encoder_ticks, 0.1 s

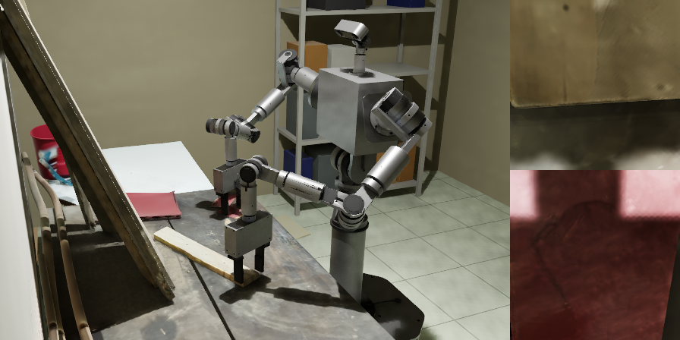R joints 158 -100 -101 -55 23 112 -77, 385 -67 25, -2 0 -100, 85 52 -2, 72. L joints 41 70 -68 -73 -47 104 24, 485 393 33, 0 0 -100, -89 -45 0, 72. Camera 934 1677 834, -32 -88 -34, -94 34 0
3844,911,894,1427,2307,3324,1167,72,2515,2850,1277,1216,1519,3229,2318,72

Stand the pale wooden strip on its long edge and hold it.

3845,909,893,1430,2305,3321,1170,71,2515,2851,1278,1218,1518,3227,2321,72
